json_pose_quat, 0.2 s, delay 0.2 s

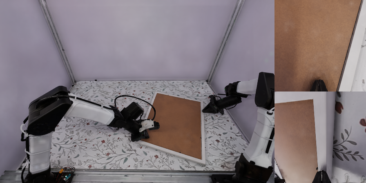R 387 -397 28, 20 62 -76, -26 -71 -65, 0. L 204 -30 27, 3 -62 -78, -100 -2 -2, 0. Camera -179 3 650, 77 2 -63, 2 -100 -2
{"right": {"position": [0.387, -0.397, 0.028], "rotation": [0.345, -0.924, 0.158, -0.051], "gripper": 0.000}, "left": {"position": [0.204, -0.030, 0.027], "rotation": [0.224, 0.673, -0.663, 0.240], "gripper": 0.000}}

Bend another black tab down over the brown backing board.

{"right": {"position": [0.386, -0.394, 0.013], "rotation": [0.335, -0.928, 0.156, -0.051]}, "left": {"position": [0.200, -0.021, 0.015], "rotation": [0.212, 0.681, -0.667, 0.215]}}
